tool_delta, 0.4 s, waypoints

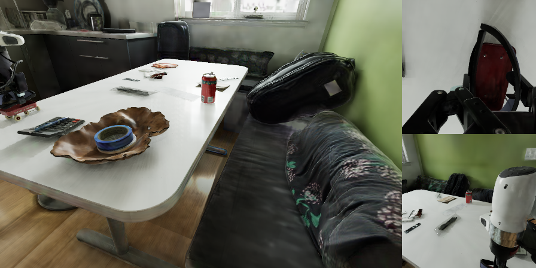R -627 262 629, 0 100 0, -98 0 18, 59. Camera 327, 2 51 86, 100 -4 0

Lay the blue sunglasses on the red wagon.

R503501507500500500460
